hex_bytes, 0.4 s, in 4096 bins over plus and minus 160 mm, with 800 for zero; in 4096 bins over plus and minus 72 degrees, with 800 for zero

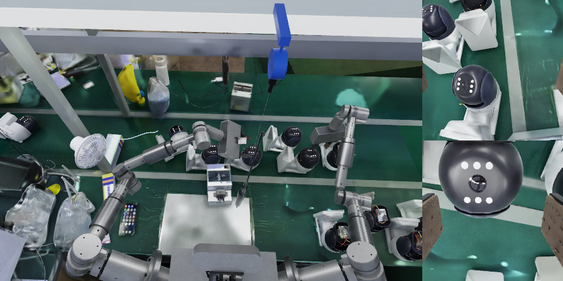R 571 1141 712, 0 100 1, 99 0 17, 62. L 169 996 620, 71 69 13, -9 27 -96, 78. Camera 1376, 0 83 55, 100 -1 0

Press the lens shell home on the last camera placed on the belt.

done
